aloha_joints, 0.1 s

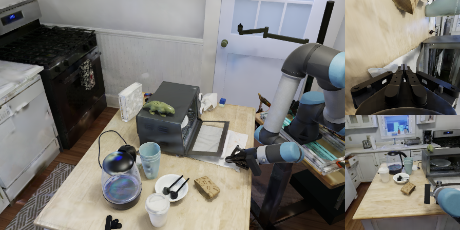R joints -167 -54 132 -201 -139 -40, 499 59 45, 50 -66 -56, 35 -44 83, 1. Camera 1084 805 951, -31 -75 -58, -92 38 0
[-2.921, -0.937, 2.308, -3.502, -2.423, -0.702, 0.01]

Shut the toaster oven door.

[-2.953, -0.904, 2.287, -3.543, -2.405, -0.739, 0.00]
